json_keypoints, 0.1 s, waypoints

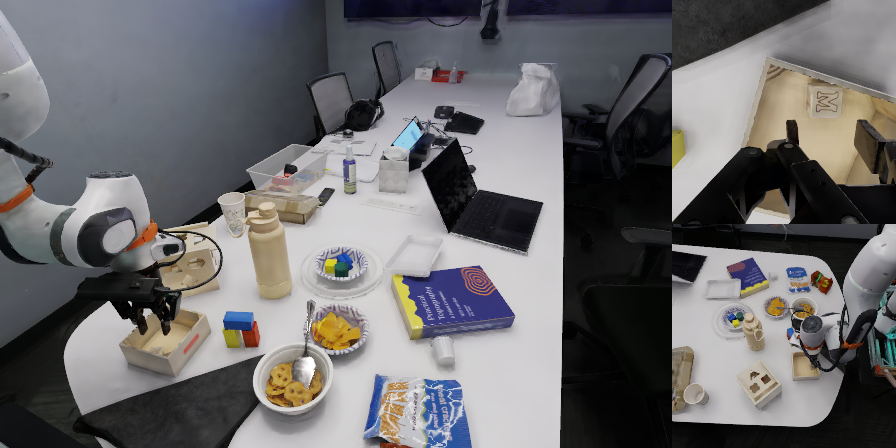R 357 194 91, -11 -1 -99, -39 92 3, 46. Camera 36 -407 677, 76 38 -53, 42 -91 -4
{"arm": {"points": [369.8, 195.2, 209.9, 369.6, 163.7, 89.5, 343.7, 224.0, 91.7]}}

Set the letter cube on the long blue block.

{"arm": {"points": [366.7, 200.2, 194.9, 367.6, 168.4, 74.6, 341.1, 229.2, 76.6]}}
